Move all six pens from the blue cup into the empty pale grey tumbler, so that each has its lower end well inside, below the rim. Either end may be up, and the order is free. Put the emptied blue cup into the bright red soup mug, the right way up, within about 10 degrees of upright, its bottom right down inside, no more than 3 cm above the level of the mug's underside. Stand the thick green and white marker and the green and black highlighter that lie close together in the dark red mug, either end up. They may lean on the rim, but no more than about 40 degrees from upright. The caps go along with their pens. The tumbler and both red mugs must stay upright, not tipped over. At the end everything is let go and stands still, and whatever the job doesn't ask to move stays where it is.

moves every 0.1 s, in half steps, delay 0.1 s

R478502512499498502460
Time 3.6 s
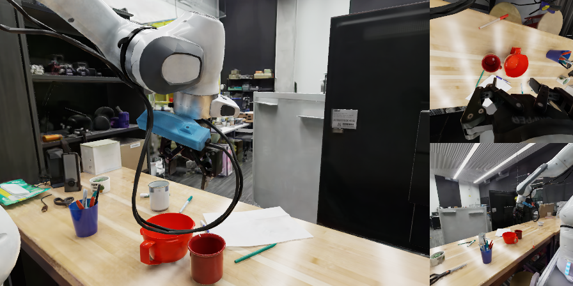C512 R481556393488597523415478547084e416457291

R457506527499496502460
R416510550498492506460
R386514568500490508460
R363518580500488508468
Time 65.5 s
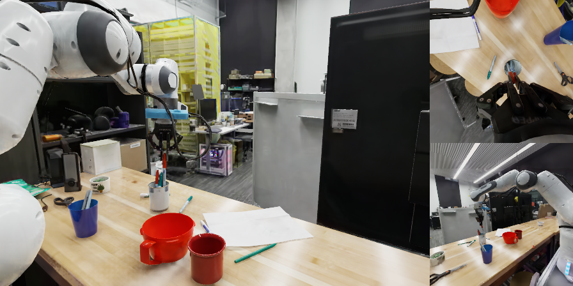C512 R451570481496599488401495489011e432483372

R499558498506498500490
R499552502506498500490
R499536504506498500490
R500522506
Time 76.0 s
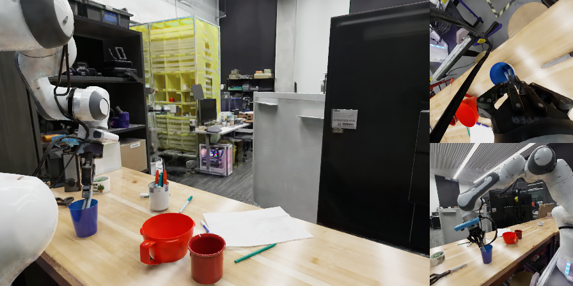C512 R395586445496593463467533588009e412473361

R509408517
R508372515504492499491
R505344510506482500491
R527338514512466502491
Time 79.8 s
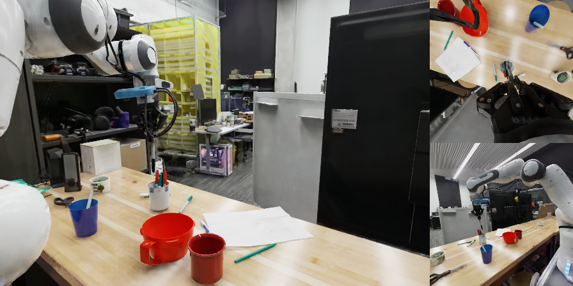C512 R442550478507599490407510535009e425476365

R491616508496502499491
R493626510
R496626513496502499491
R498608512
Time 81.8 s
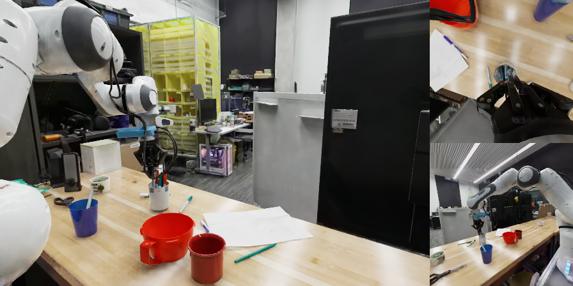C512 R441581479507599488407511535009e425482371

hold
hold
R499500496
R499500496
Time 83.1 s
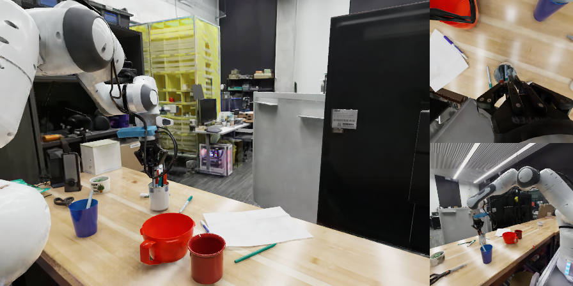C512 R441581479507599488407511535009e425482372

R500500500500500500514
R500500500500500500513
R501500498500500500505
hold
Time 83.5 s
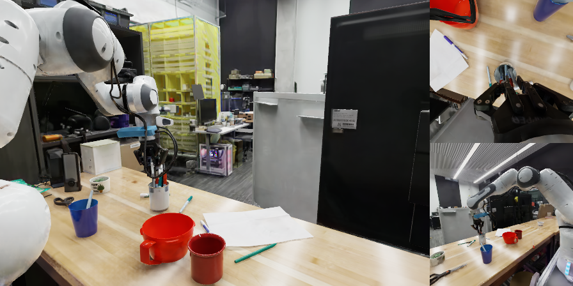C512 R441581479507599488407511535023e425482372

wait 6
R498476499
R496450501499498502500
R463434478499494504507
R430426456500490506507
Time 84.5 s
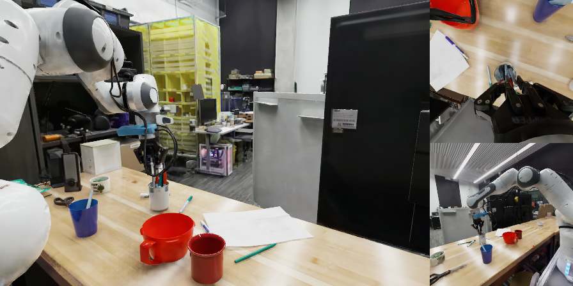C512 R440577479507599487407511535025e425481370

R391446426500488508505
R366470397499486510500
R355492377497488510500
R353504370499490510500
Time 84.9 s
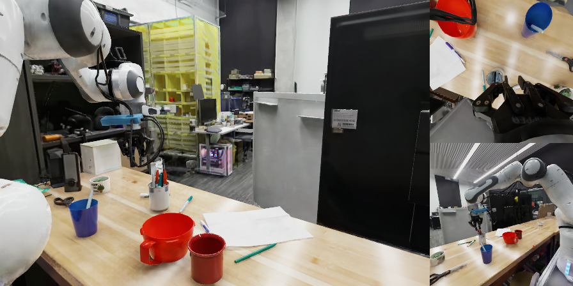C512 R423570470505599485404508527030e422474363

R363514378503492511500
R374520385505494512500
R405520407505498510500
R430516427506500508500
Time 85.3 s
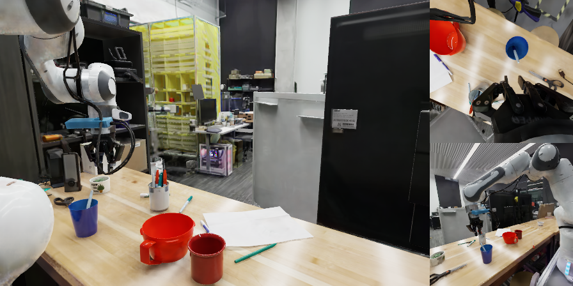C512 R403573454502599484402505520030e418467354

R462510453507502506500
R481504473507504506500
R491502487507506506500
R493500494505506506500
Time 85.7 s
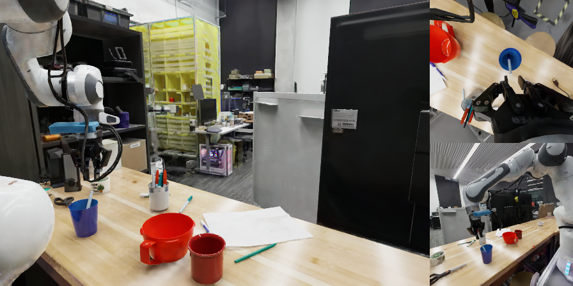C512 R399574449501599484402504518030e418464349

R493500496505506504500
R494500498505506504500
R497500497505506504500
R497498497
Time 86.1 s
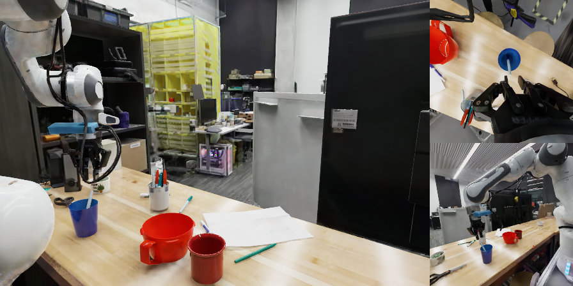C512 R398574449500599485402503520030e418464349

hold
hold
hold
hold
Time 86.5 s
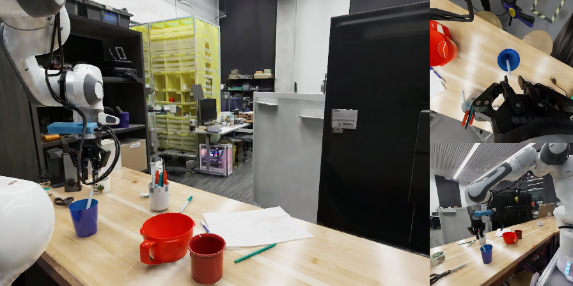C512 R398574448499599486402502522030e418463347

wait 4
R502522499
R503544497
R502562494
R502572494
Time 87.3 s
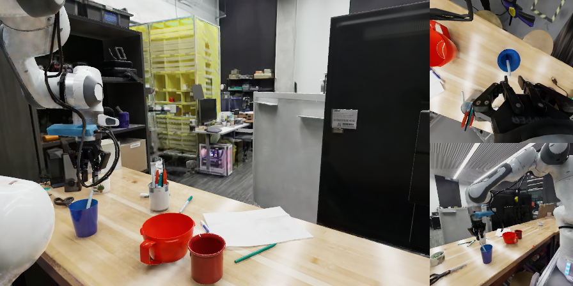C512 R398577447499599487402502522030e418464348

R499570496
R501562496
R500542500
R499524502
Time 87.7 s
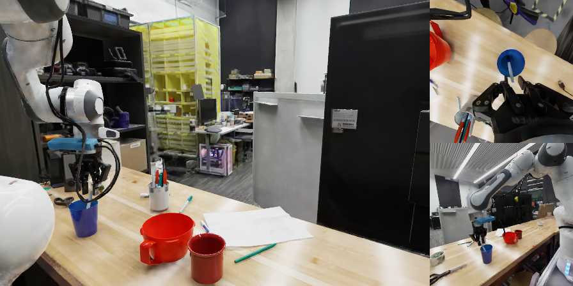C512 R398586446499599486402502522030e417465350

R501510504
R500504506
R500504506
R501504504
R501504504
R501504504
R501504504
R501502504
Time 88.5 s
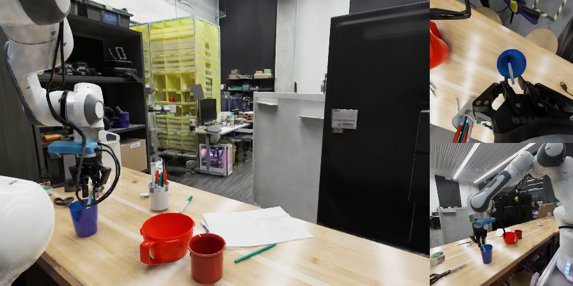C512 R398587446499599486402502522030e417465351

R501502504
R501500504
R501498504
R501498504
hold
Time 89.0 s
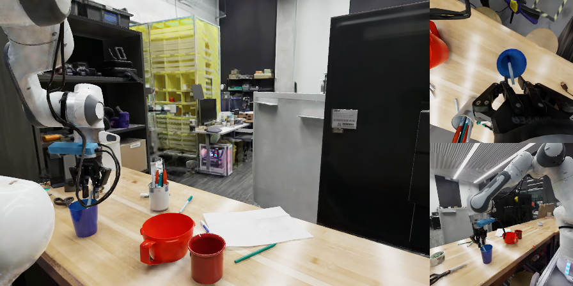C512 R398588446499599487402502522030e417465351

hold
hold
hold
hold
R501500498499498498470
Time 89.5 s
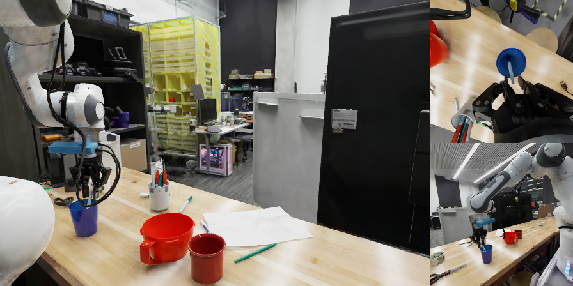C512 R398588447499599487402502522030e417466351

R501498498498498499470
R501498498498498499473
R499498498498500499483
R499498496498500499492
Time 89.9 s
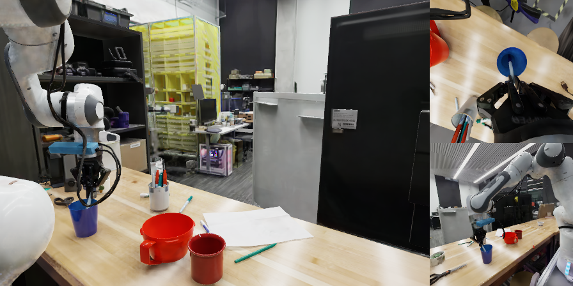C512 R399588447499599487402502521007e417466352

R501500496498500499493
R501500498498500499493
hold
hold
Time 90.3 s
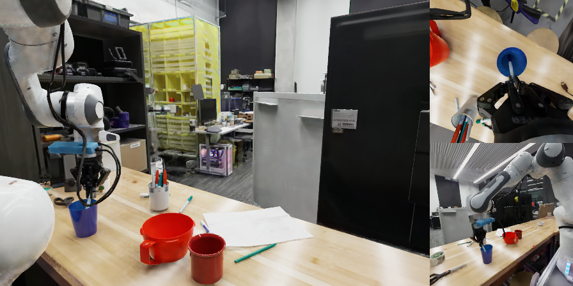C512 R398588447500599486402503521007e417466352

hold
hold
R501480504
R503462511
R504432522
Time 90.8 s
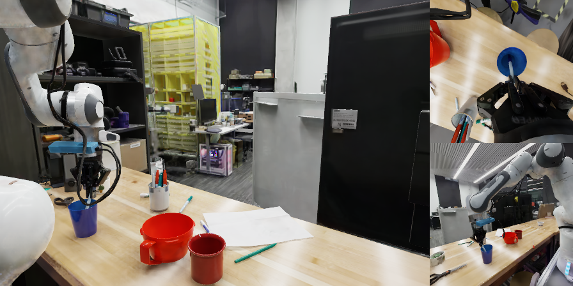C512 R398586447500599485402503521007e417466352

R506410529
R506374523506498500493
R504348514510496501493
R527342514516494501493
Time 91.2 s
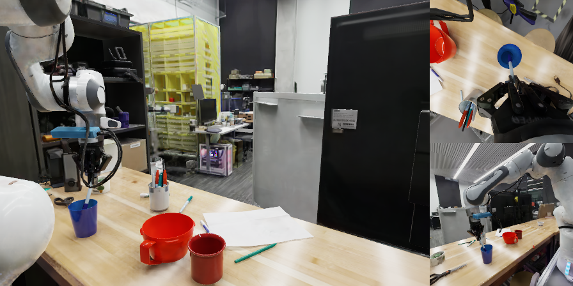C512 R399572452500599487402503521007e418464349

R551346517521492500493
R590378533523490499493
R619410548523488499493
R639448560523488499493
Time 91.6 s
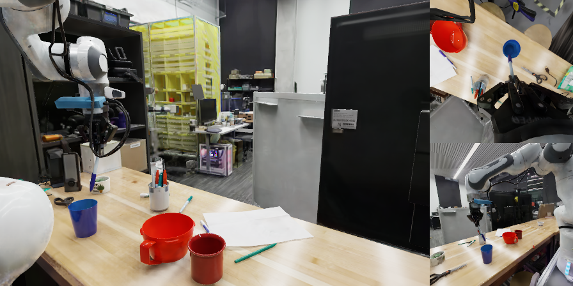C512 R409551458501600498401501517007e420461343

R645476573525488499493
R646492583527488500493
R642498590530488498493
R626502588527488500493
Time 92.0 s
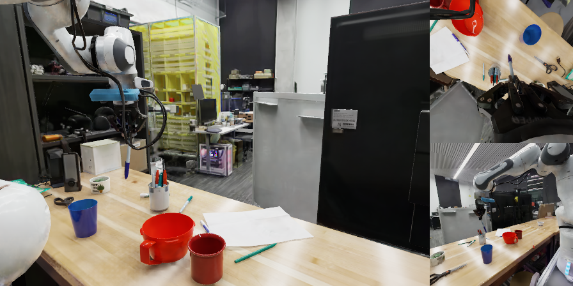C512 R433547467503600509401502512007e424461343

R610502585527488502493
R579500570522490502493
R556498556518494503493
R527496542513496504493
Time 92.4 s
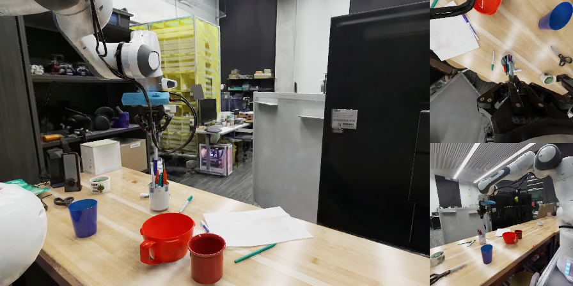C512 R448548475503598517400502508007e427463347

R508496529511496503493
R498496522510498503493
R497496518507498504493
R495496515507498504493
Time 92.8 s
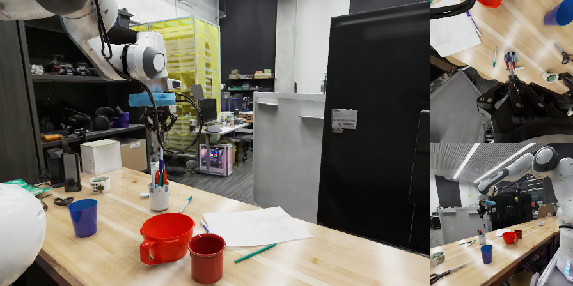C512 R451548478503598519400501507007e428464348

R495496515507498504493
R498498514506500502493
R500500508
R501502504
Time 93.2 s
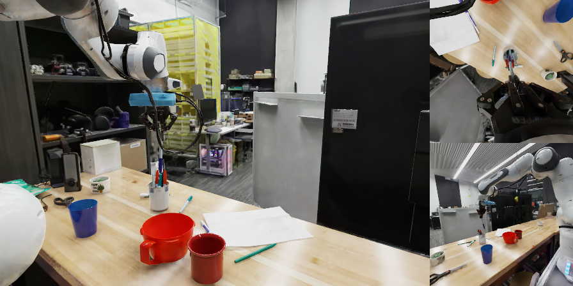C512 R450547479501598522400500507007e428464349

hold
hold
hold
hold
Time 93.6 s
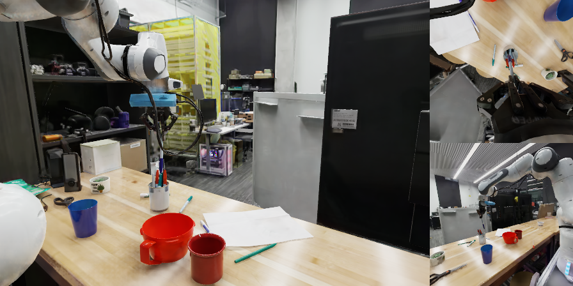C512 R450548480501597522400500507007e428464349

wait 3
R498520499501500498493
R496542499503498497493
R494584498504498493493
R492618493505498489493
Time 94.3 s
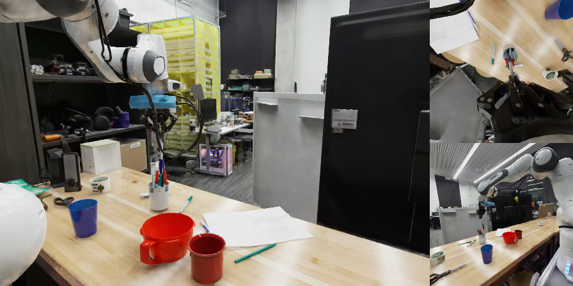C512 R450551481502597524400500507007e428465350

R491626489504496487493
R492620485502498486493
R494598484501500490493
R498578485502502494493
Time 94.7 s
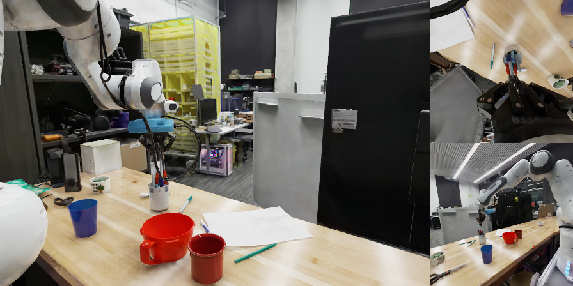C512 R448570481506596526400505504007e428467354

R502560488
R503550489
R502532488
R501518490
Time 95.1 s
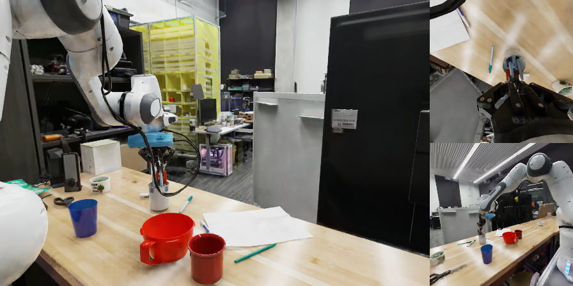C512 R448579481507596527400506504007e428469357

R501506490
R501500490
R501500490
R501500490
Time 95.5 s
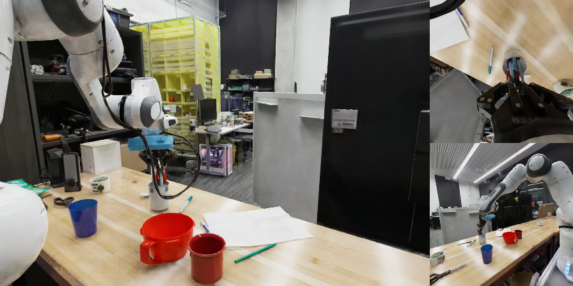C512 R448579481507596527400506504007e428470357

R499500489
R499500489
R498498491
R498494493
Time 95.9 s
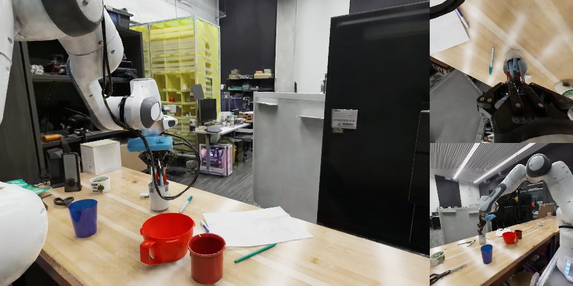C512 R449580480508596526400507505007e428469357

R497492495
R497494495
R497496497
hold
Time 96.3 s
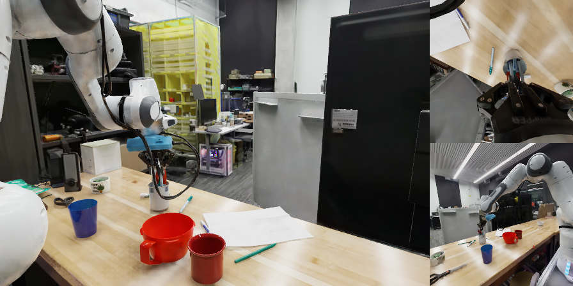C512 R448579480508596527400507505007e428469356

hold
hold
hold
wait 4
R502502501498500499516
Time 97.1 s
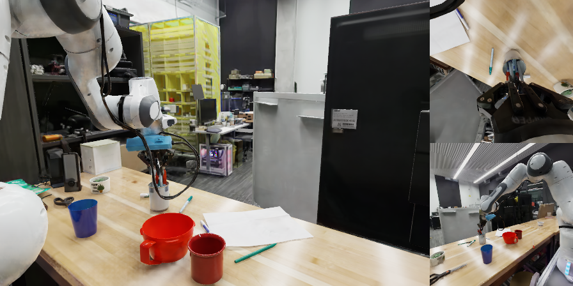C512 R448579479508596527400507505007e428469356

R502502501498500499516
R501502502498500499515
R499502502500500500506
hold
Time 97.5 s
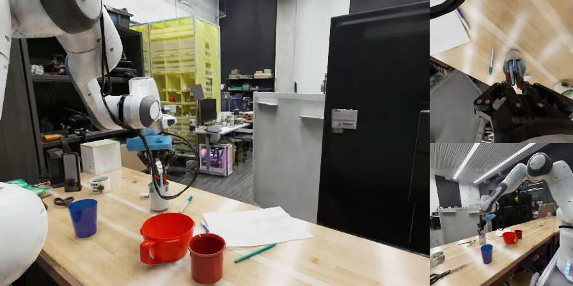C512 R448579479508596527400507505023e428469356

hold
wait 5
R497480495498498501500
R495458490495498503500
R468444461490496505517
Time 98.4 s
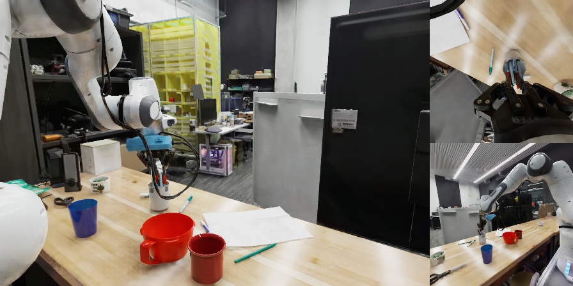C512 R448579479508596526400507505023e428468355

R442432437487494509517
R411446407484492512514
R389464383483492514505
R379484366483494516500
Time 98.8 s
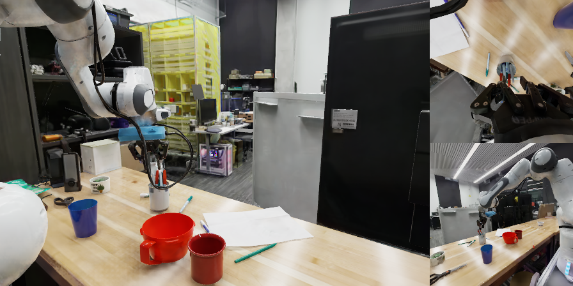C512 R438572471504598518400504501040e426464349

R375494358481494515500
R375506358480494517500
R379514361482494518500
R393530376485496516500
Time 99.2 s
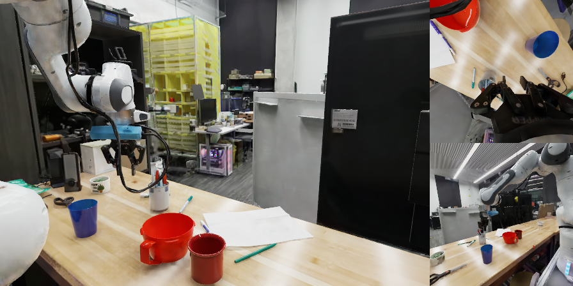C512 R420573453496600507400496497040e423460340

R408544389485496514500
R432540413488498511500
R451532435493500508500
R472514462498500506500
